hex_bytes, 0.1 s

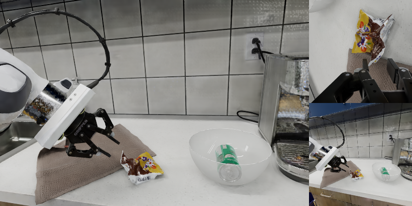R -133 241 461, 59 75 30, -59 66 -48, 36. Camera 333, -2 26 96, 100 6 0

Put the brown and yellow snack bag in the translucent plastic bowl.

805801805800800800966
